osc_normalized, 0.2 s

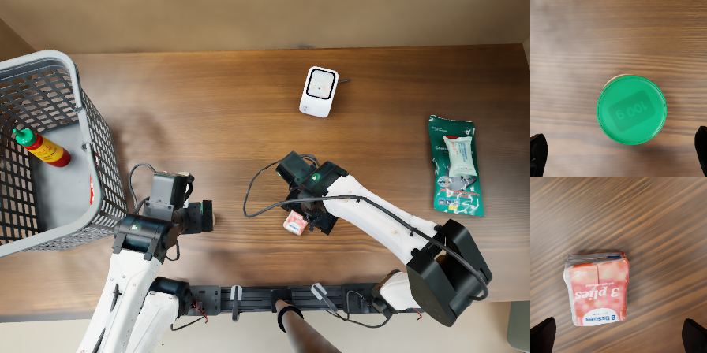R 201 -73 84, -3 0 -100, -53 -85 2, 85. L 195 220 146, 34 -1 -94, 3 -100 2, 94. Camera 37 37 912, 31 0 -95, -1 -100 0

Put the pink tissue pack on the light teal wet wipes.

[-0.010, 0.041, -0.011, 0.000, -0.002, -0.017, -0.64, -0.016, -0.018, -0.048, 0.004, -0.023, -0.003, -0.85]
